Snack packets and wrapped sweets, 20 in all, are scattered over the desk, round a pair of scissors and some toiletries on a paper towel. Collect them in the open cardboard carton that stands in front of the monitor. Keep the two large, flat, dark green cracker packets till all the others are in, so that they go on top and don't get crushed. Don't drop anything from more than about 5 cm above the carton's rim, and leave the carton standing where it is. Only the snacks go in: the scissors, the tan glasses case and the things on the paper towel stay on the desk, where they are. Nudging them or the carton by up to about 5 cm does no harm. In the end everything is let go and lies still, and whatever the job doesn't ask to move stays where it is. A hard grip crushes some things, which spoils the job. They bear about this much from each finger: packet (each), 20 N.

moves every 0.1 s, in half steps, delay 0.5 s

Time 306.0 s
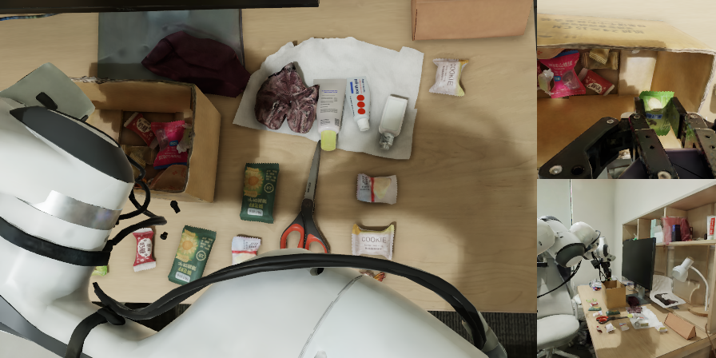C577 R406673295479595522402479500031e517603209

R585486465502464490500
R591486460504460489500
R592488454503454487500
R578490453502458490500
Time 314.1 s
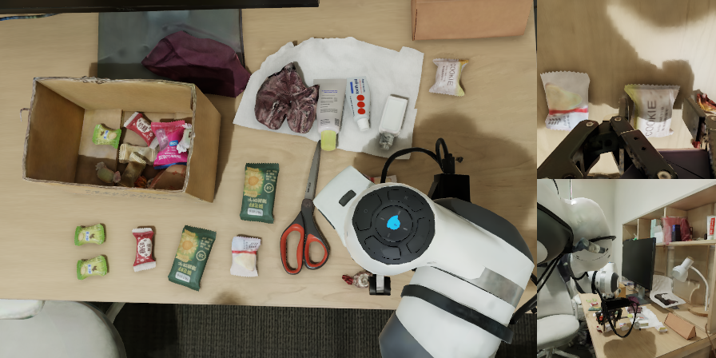C577 R508716263500600501497501400054e590592198

R503498497
R503498497
R503498497
R503498497
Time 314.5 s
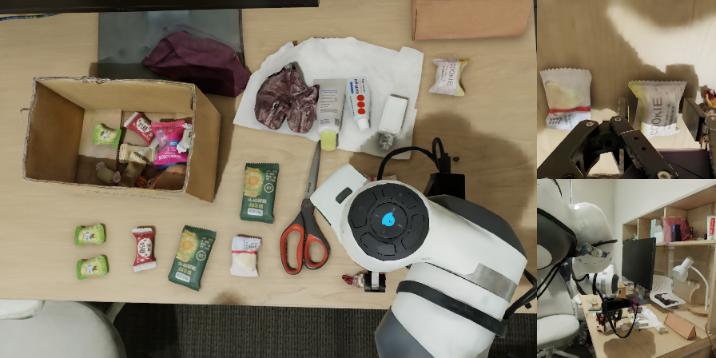C577 R507717264499600501496501400054e589593199

R503498497
R503498497
R503498497
R503498497
R503498497
R503498497
R503498497
R503498497
R503498497
R503498497
R503498497499500498485
R503498497499500498485
R503498497499500498488
R503498497
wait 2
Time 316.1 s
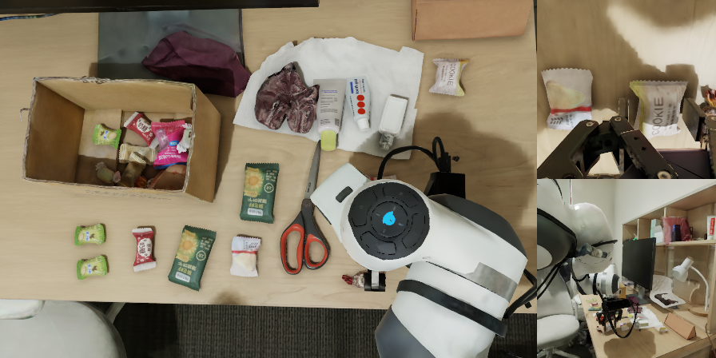C577 R507717264499600501496501400051e589594199

R500488497
R497476500
R487454503
R478436505
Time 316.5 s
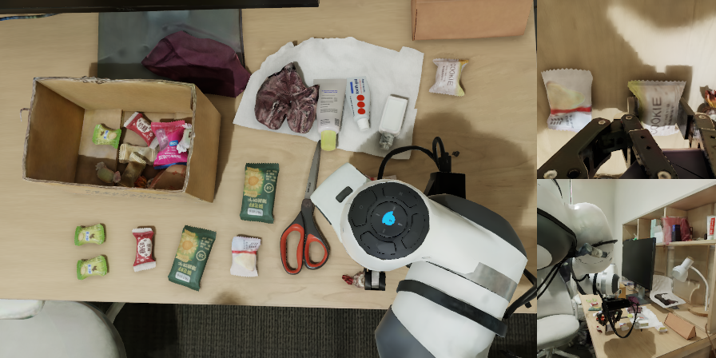C577 R507717264500600501496501400039e589593199

R459416513
R442402521503498503500
R431396530505498503500
R425394537507498505500
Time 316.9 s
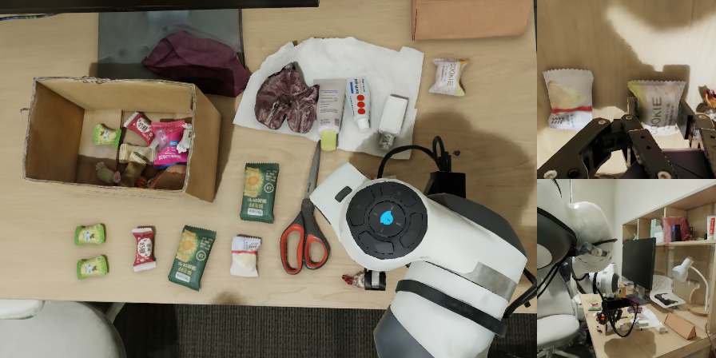C577 R507714264500600500495500400039e589592199

R423394541508498507500
R420396544508500507500
R423398544508500507500
R424400546507502505500
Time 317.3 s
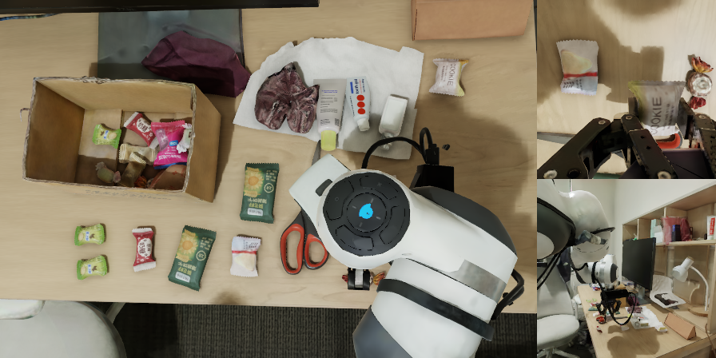C577 R499701265499600502495501400039e587588198

R436414541505502506500
R446428538504504505500
R461446534503504503500
R471460531503504503500
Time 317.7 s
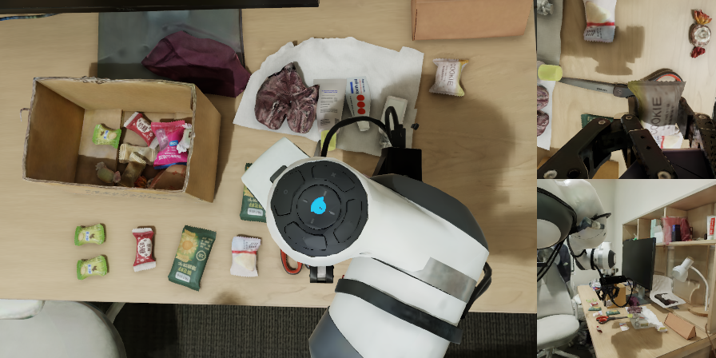C577 R487686269495600506497506400039e583584197

R483474527
R493484523500506503500
R498490520498506501500
R501492520497506503500
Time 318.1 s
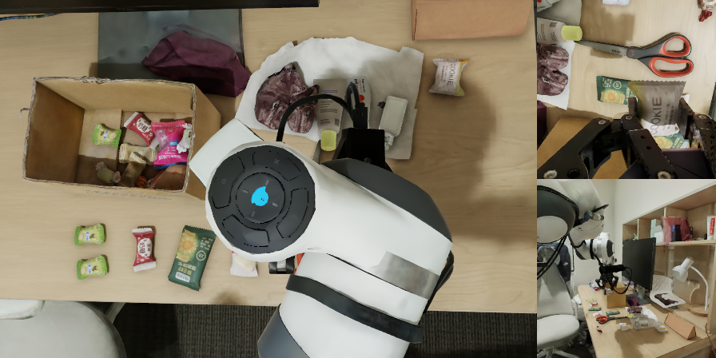C577 R477674272493599510498509400039e578582198

R499494518497506503500
R499494518498506501500
R500496516
R499500511
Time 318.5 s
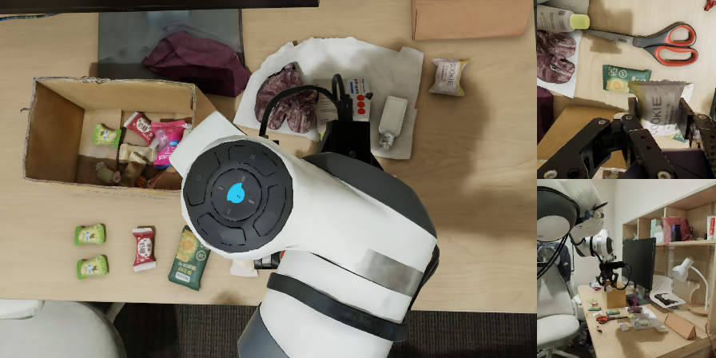C577 R476672273493599510498510401039e576581198

R498504507
R500504503
hold
hold
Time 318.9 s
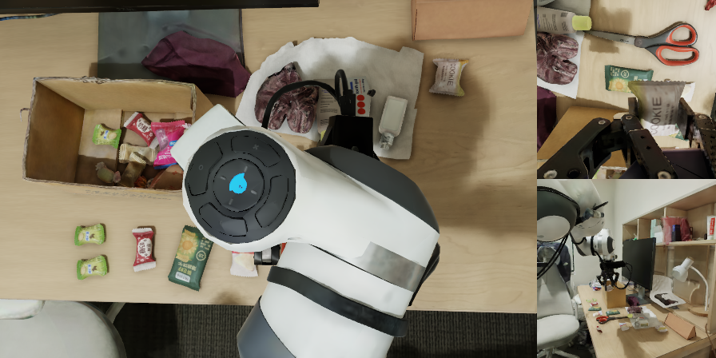C577 R476671274492599510496510401039e576581199

hold
hold
R491500505e498504504
R468494524501500504500e481512518
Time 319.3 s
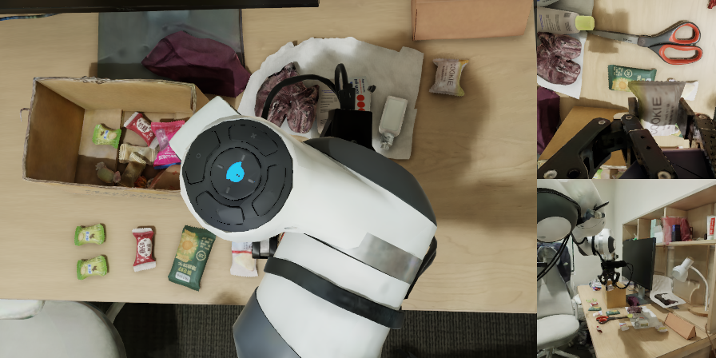C577 R476671275493599510495510401039e575582200

R431488548502500509500e455526536
R390486573506500513500e423540554
R349488590505500516500e390556568
R319496597507500518500e363572572
R299508595507500518500e339582568
R292520586508500517500e325590554
R297530573508500514500e320594537
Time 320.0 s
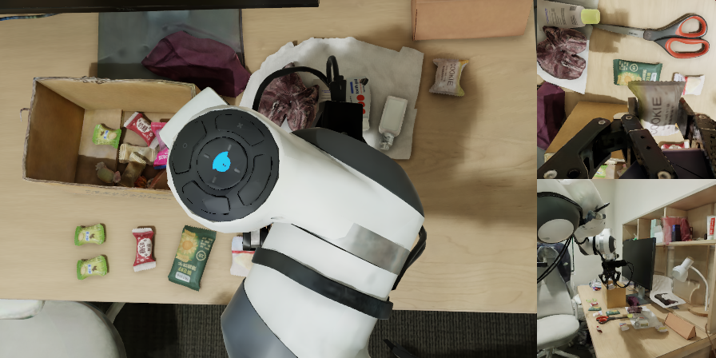C577 R470669280491599512495511401039e569583202

R312536559510500510500e326594520
R337538546509500508500e343588506
R371538537509500505500e372578498
R415538532508502504500e411564498
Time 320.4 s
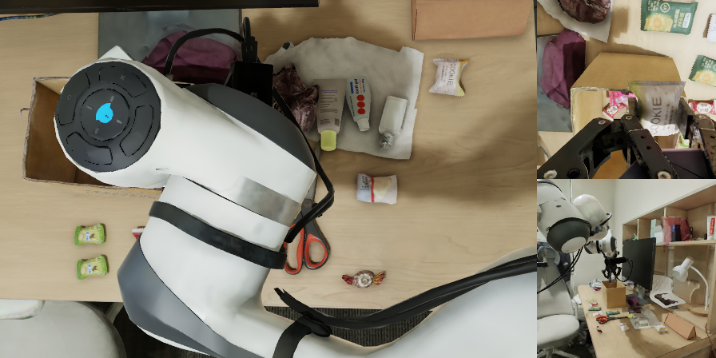C577 R439666292484597517495516401039e546591210

R460538530e452548500
R491538528
R507538525
R511538520
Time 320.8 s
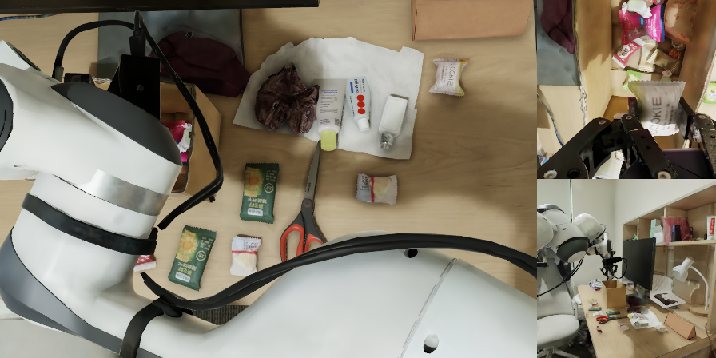C577 R413667295481596522494521402039e526599211

R508540514
R508542509
R506538508
R502526506
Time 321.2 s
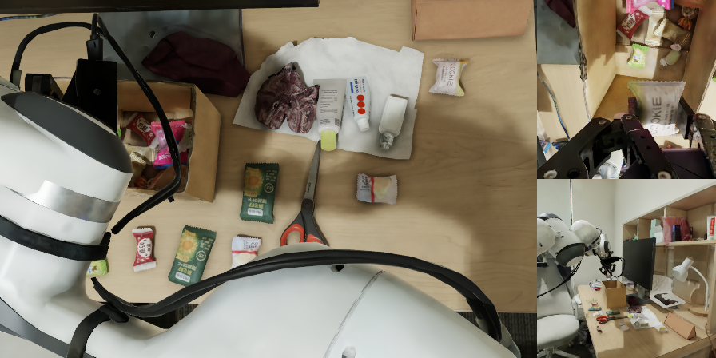C577 R409667297480595524493523403039e519602210

R499510506
R497498503
R496492501
R497492500
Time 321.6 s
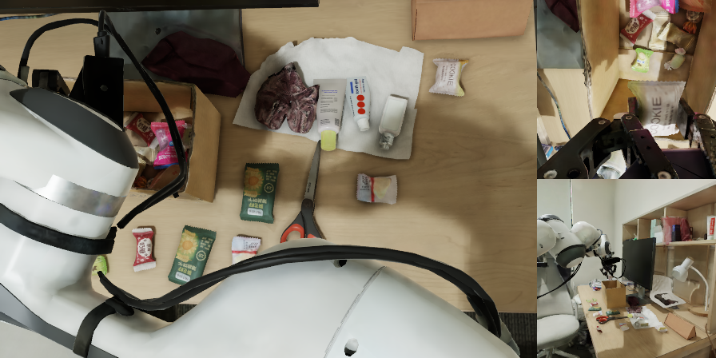C577 R410670298481595524493523403039e519603211

R499494498
R500494497
R500496497
R500496497
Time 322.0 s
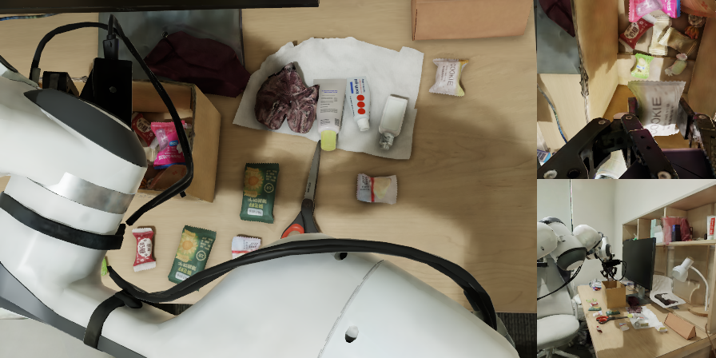C577 R410672299480595524493522403039e519605211

R503496497
R503498497
R503498497
R503498497
R503500497
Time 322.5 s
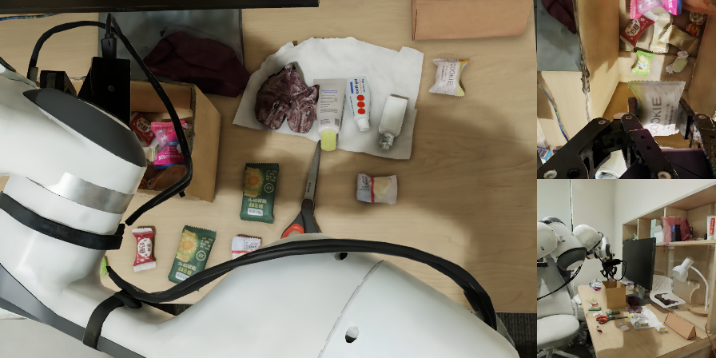C577 R410672299480595524493523403039e519605211

R503500497
R503500497
R503502497
R503502497
R503502497
R503500497499500498516
R503500497499500498516
R521498488499500498513
R538494480
R563494467495500497500
R580492456495500497500
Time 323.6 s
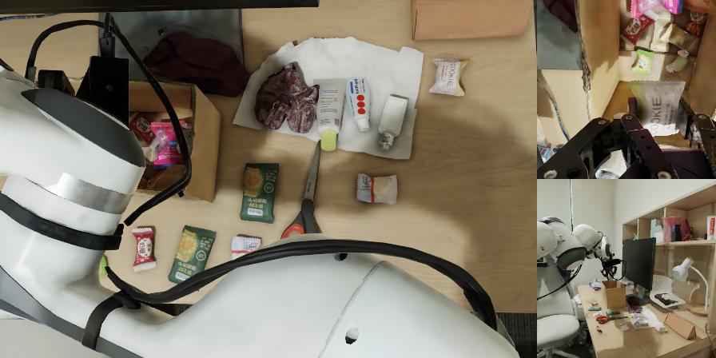C577 R410671299480595524493523403042e519605211

R582494452493502498500
R584496445493504498500
R583498441493504498500
R582496439493504498500
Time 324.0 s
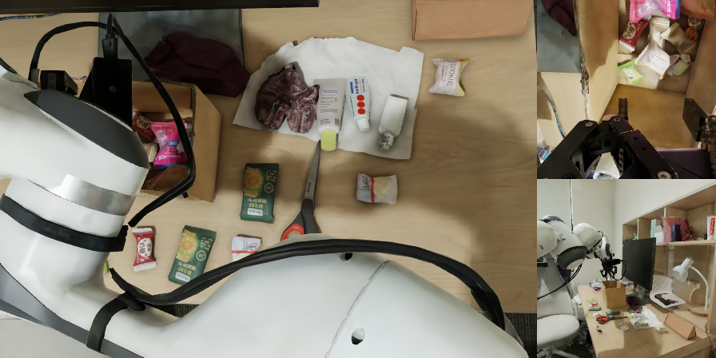C577 R413671298481595523495523403055e523602211

R583496438493504501500
R582494439494504499500
R580492440494506499500
R579496442496506501500
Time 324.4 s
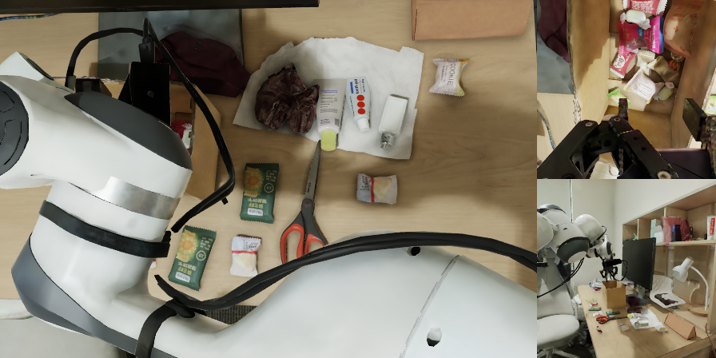C577 R427671293485597519497519402055e535595212

R576500444496506501500
R574502445496504501500
R569508449496504501489
R565514450498504501489
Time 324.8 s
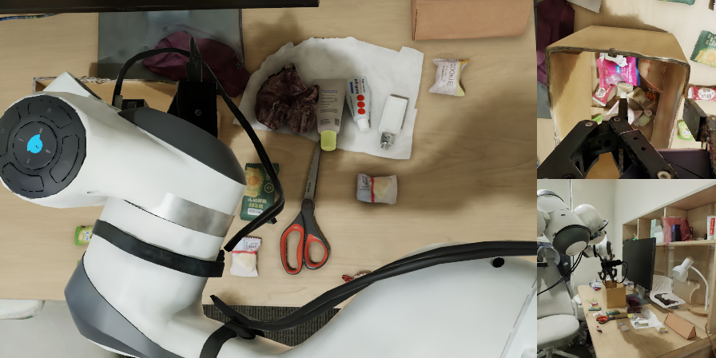C577 R440673285488598515498515401055e546589210

R560516454498504501491
R559520455498504501500
R559518458498504501500
R555518460498502501500
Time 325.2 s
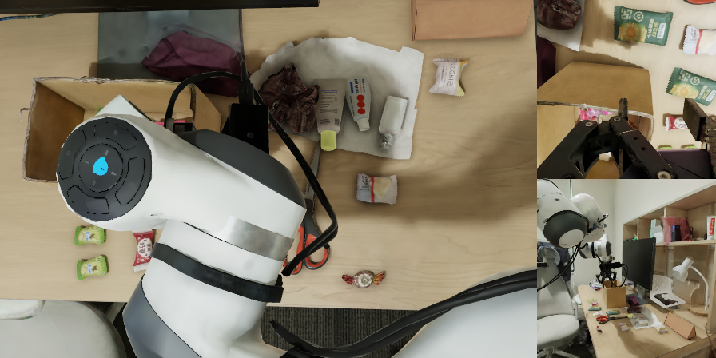C577 R454676277492599510498510401052e557584206

R555516463
R555516466500502503500
R555516469501500502500
R554516472501498502500
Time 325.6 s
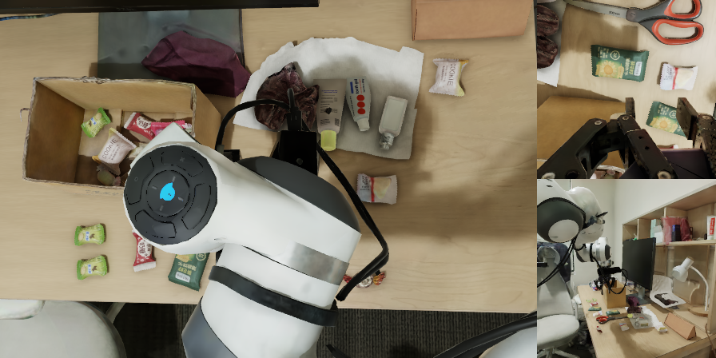C577 R467684270495600506498506400043e565581203

R553516473503496500500
R552516476504496502500
R551516477504496502500
R549516481507496502500
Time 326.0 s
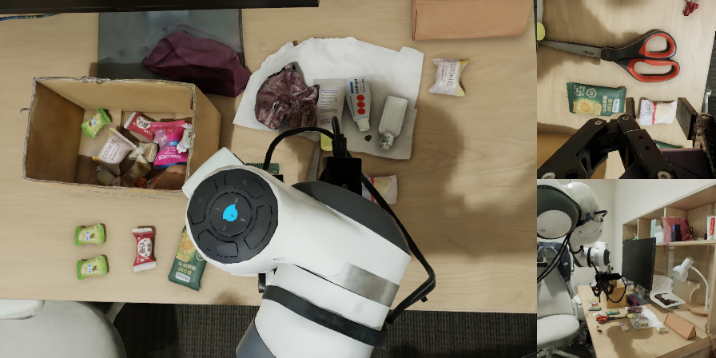C577 R479691263498600501497501400043e572580200

R543514486507496502500
R527506496508496504500
R520502502508496504500
R512498508511496504500
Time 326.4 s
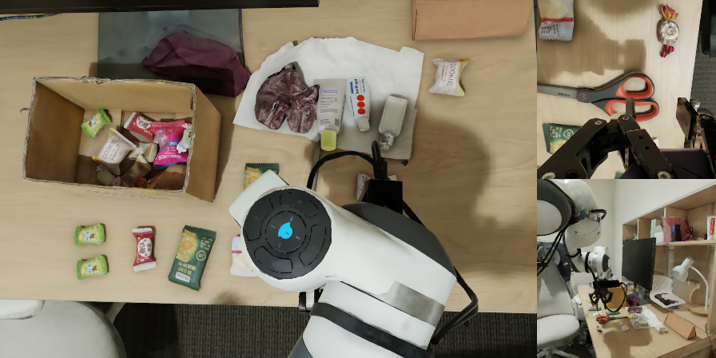C577 R491698255501600496497496400043e578579196

R507494512512496506500
R504492515512496506500
R499490518512496506500
R492486522512496506500
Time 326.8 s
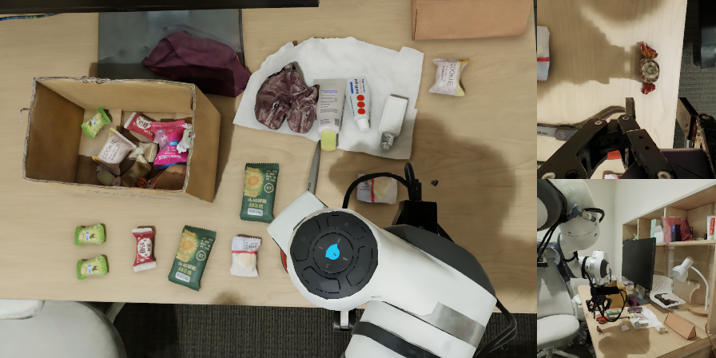C577 R499702250502600494497495400043e582579193

R490486523512496506500
R490486523511496507500
R493486523511496507500
R495488522511498507500
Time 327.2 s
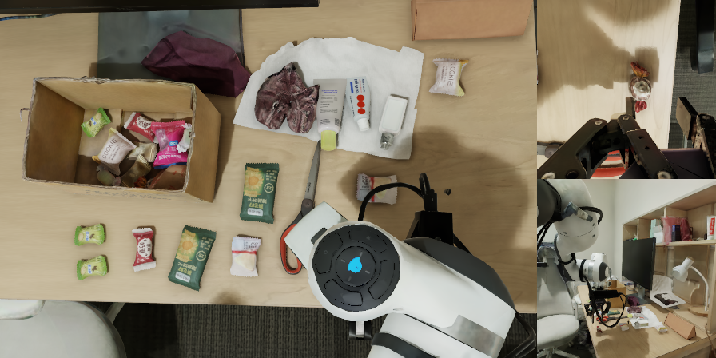C577 R503705248503600495497495400043e584578191

R490484526512498506500
R486482527512496506500
R480480529512496506500
R478478530512496506500
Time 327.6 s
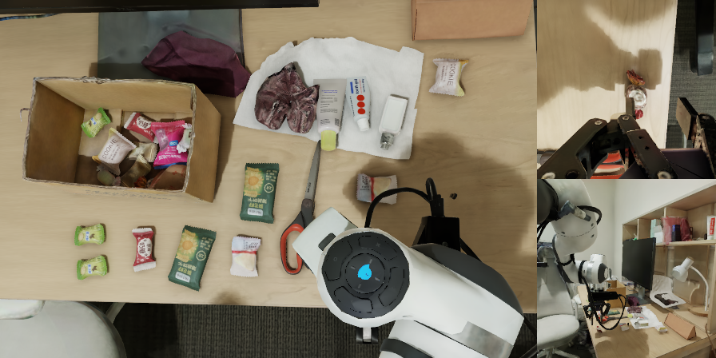C577 R505706247503600494497494400043e585578191

R478478530512496506500
R479478532512496506500
R483482527509498505500
R488486517507498502500
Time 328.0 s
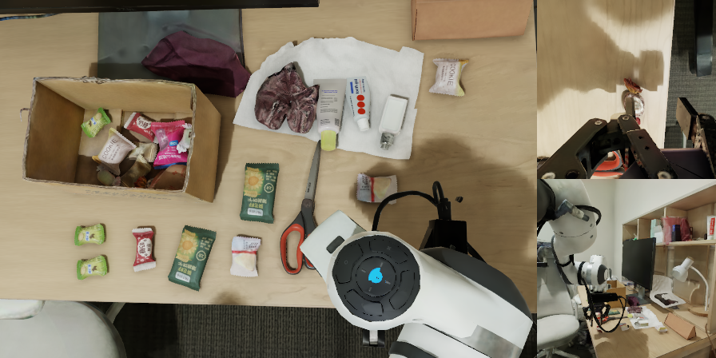C577 R506707246503600494497494400043e586578190

R492490512
R495494507
R497498503
hold
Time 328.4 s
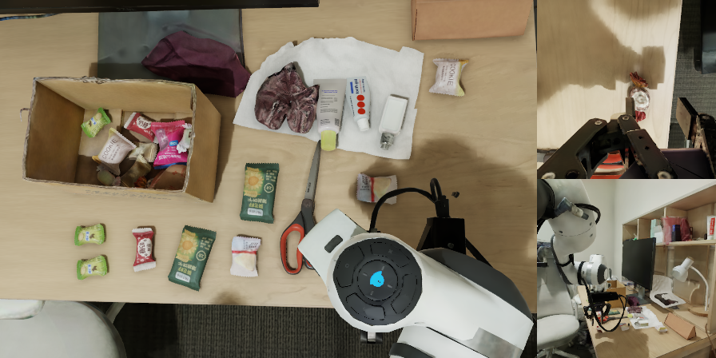C577 R504705248500600498498498400043e585577189

hold
hold
R497520505
R493536508
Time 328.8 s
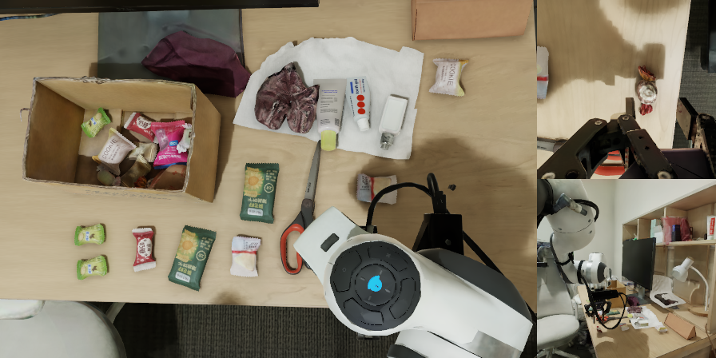C577 R504704250500600500499500400043e584576189

R493542508
R491546505
R488544502
R487542500498504504500
R489538499498506504500
R487536497498506504500
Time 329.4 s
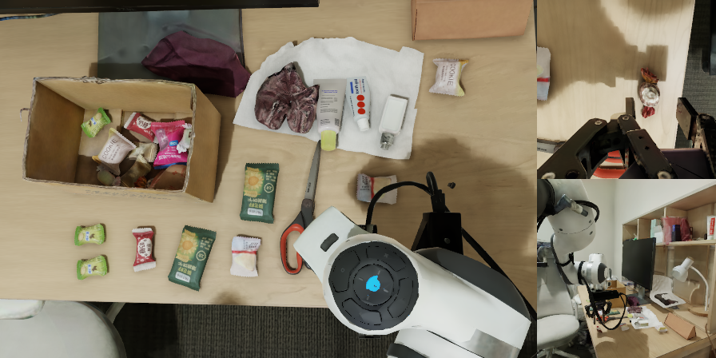C577 R504706250501600501500501400043e584577190

R487528497498506504500
R489528496498506504500
R489528496497508505500
R492526493495508504500
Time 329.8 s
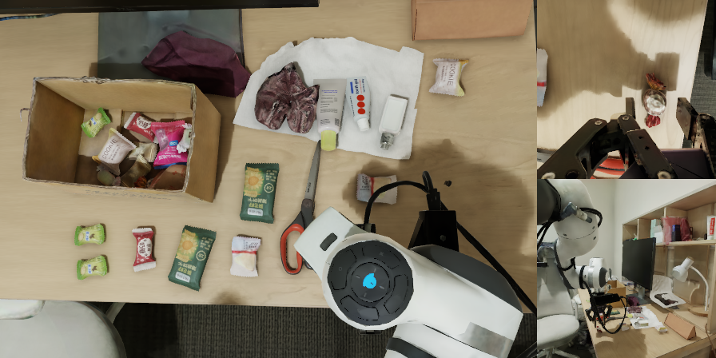C577 R504711251502600501502501400043e582579193

R492526491495508504500
R491522492497506503500
R489518493497506503500
R488516494497506503500
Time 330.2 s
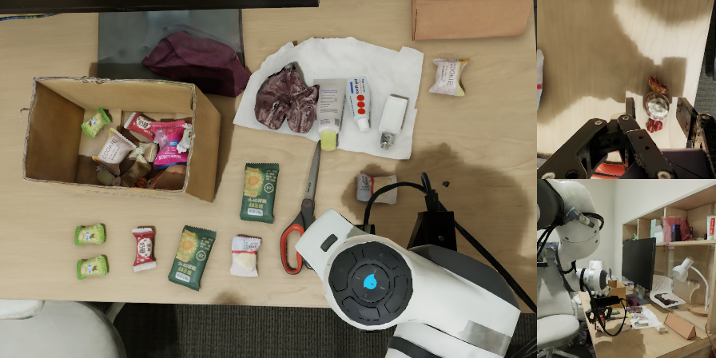C577 R504713251502600501502501400043e582580194

R488514494497506503500
R489514493497506503500
R491514495497506503500
R495510497
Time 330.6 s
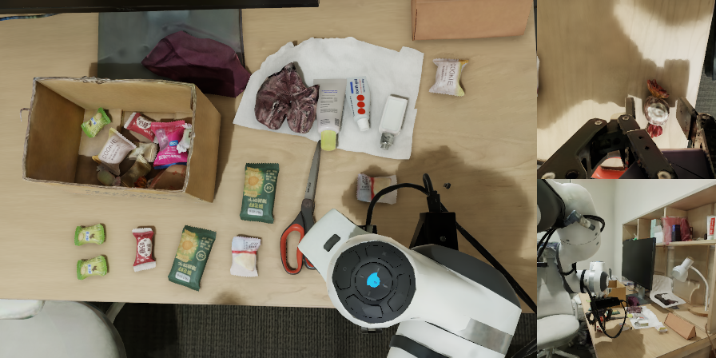C577 R505714251501600501502501400043e583581195

R497506500
hold
hold
hold
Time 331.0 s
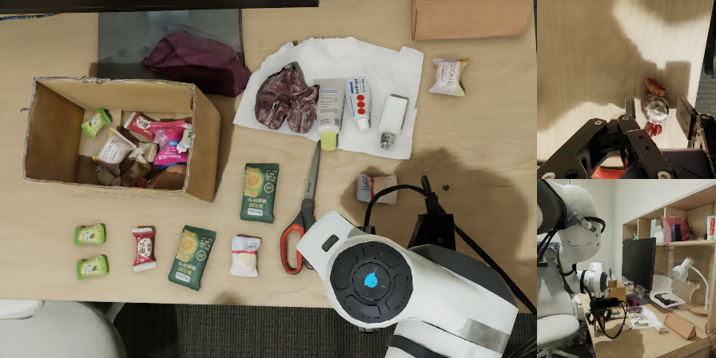C577 R503715250501600500500500400043e583582195

R504498499
R504498499
R503498497
R503498497
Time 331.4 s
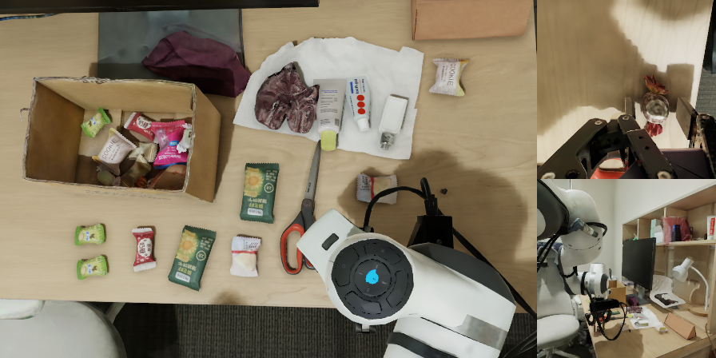C577 R503716250499600499499499400043e583583196

R503498497
R503498497
R503498497
R503498497
R503498497
R503498497
R503498497
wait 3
R502498499502500499477
R502498499500500500477
R500500500500500500480
R500500500500500500490
hold
hold
R497488500
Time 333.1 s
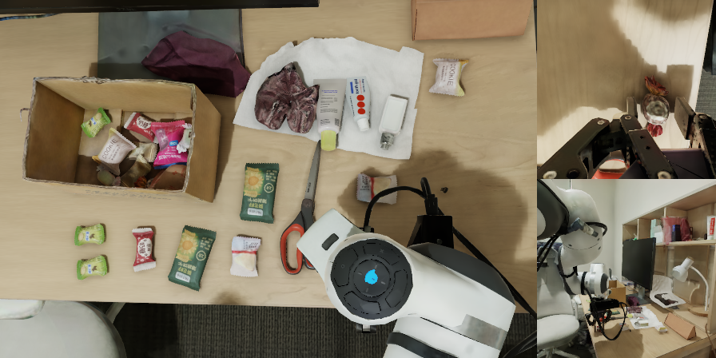C577 R503716250500600499499499400030e583583196

R496474501
R485448507
R478428510
R459406523500502503500
R445394534504500505500
R434388543505498506500
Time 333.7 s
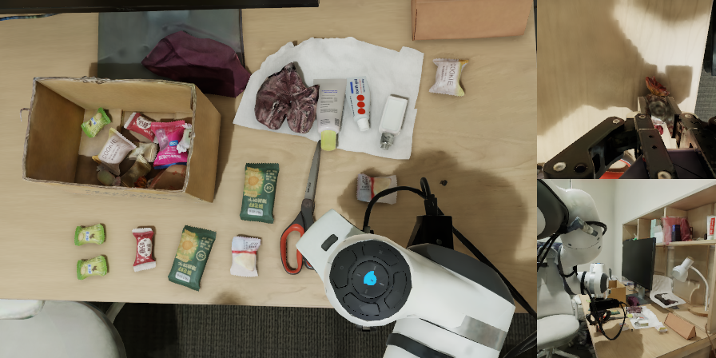C577 R503715250500600500500500400020e583582196

R431388548506498508500
R441402545503498507500
R451418542503498507500
R465440536499498506500
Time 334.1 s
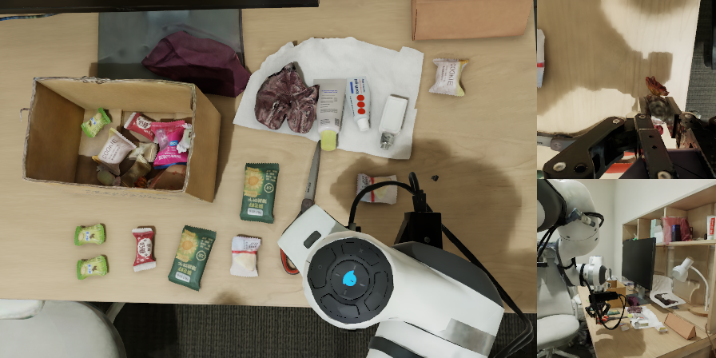C577 R496704252500600501498501400020e581579193

R474456531499498506500
R484472525
R494482521
R501490517
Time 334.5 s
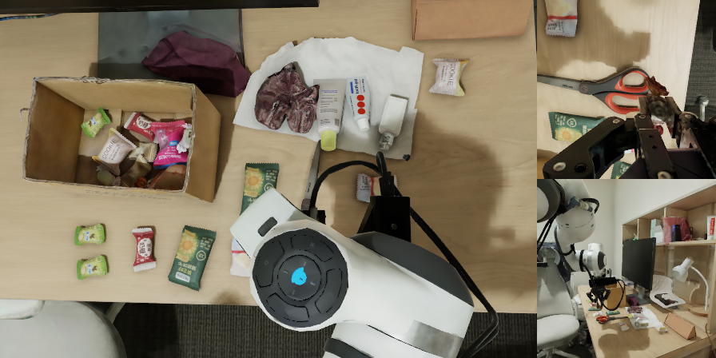C577 R485688257497600506498506400020e578575192

R504492517
R504492517
R504492515
R503496510
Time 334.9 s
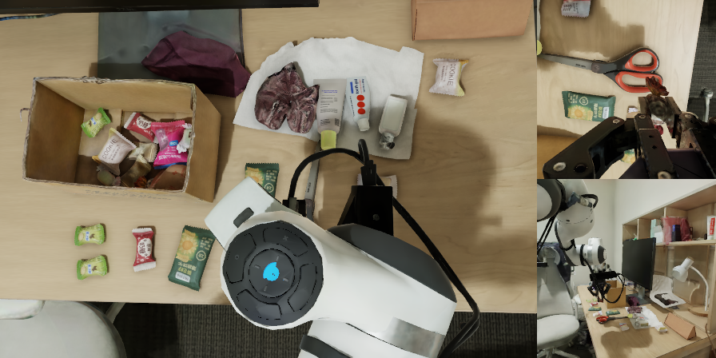C577 R482684258496600507498507400020e577574192

R501502504
R500504500
R499506498
R499504498
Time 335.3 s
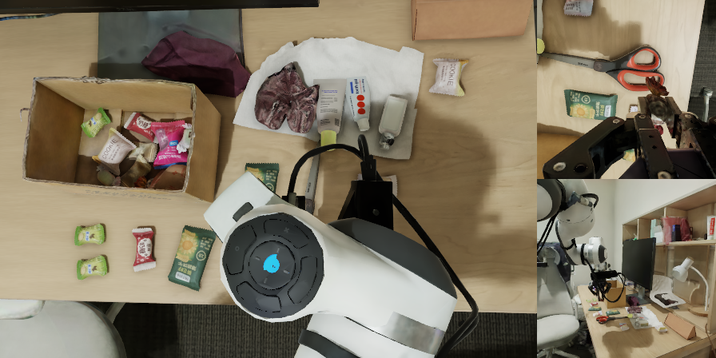C577 R482683260495600506498506400020e576574192

R497504497
R496502498
R496502498
R496502498
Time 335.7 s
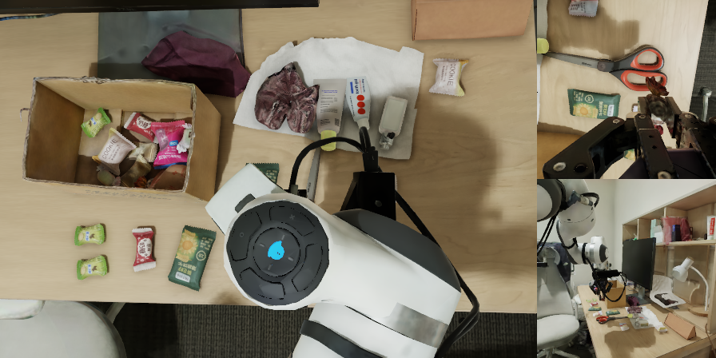C577 R482683261495600506498506400020e577574192

hold
hold
hold
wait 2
R495496507e497502503
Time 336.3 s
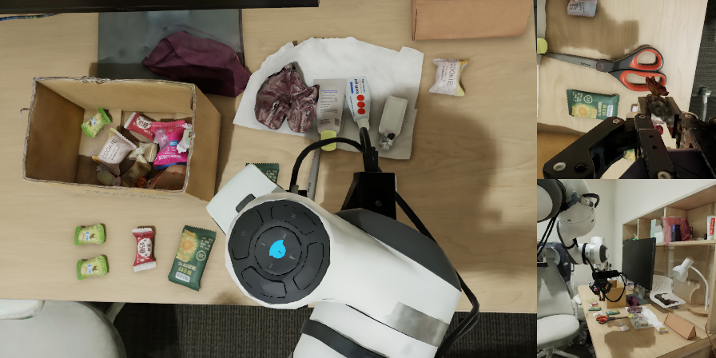C577 R482683260495600505499505400020e577574192

R478488523504498502500e490506513
R451474547507498505500e479516528
R420458572510496510500e464528542
R393448594512496511500e448540557
R372444609513496513500e433552570
R357446615513498513500e415564576
R345452617513498513500e399576579
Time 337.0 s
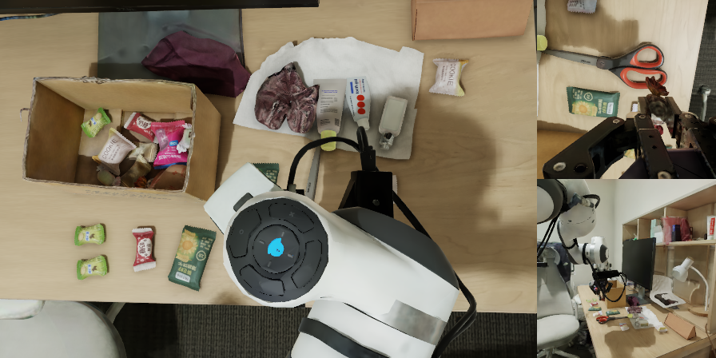C577 R478681263493599507499507400020e574576195

R339464612510500512500e384584576
R337478603509502511500e372590567
R341494592506504508500e362594558
R348510579505506506500e356594544
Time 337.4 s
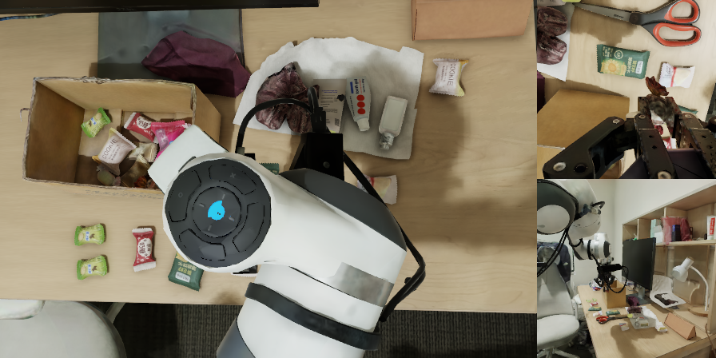C577 R462673275486598513500513401020e566580201

R359522565503508503500e356594529
R375530552503508500500e360588515
R393534543502510499500e372580503
R415534535503510497500e388570495
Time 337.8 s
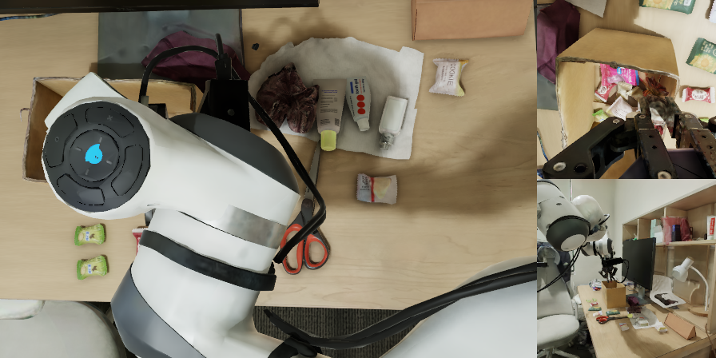C577 R437666288479596519501519402020e549589209

R440532531503510497500e413558491
R467526526503510497500e440544492
R492518525500508497500e466530496
R506514523500508497500
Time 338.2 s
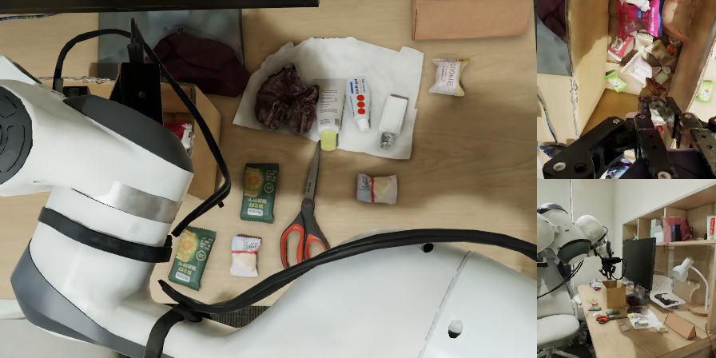C577 R415669293478595521500521402020e530600212

R515510522500508497500
R515510519500506497500
R514510514500506497500
R513512513
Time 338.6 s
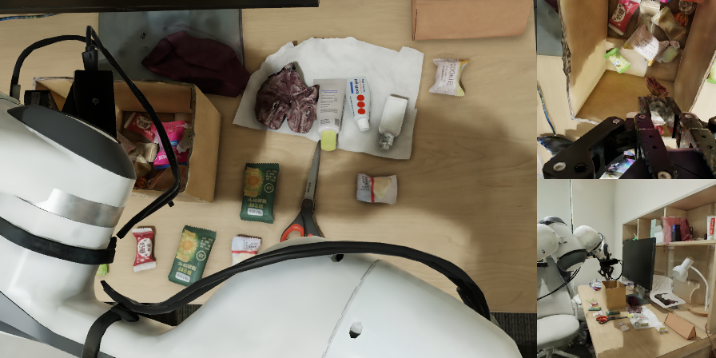C577 R405672294478595522499523403020e519606212

R509510508
R504508505
hold
hold
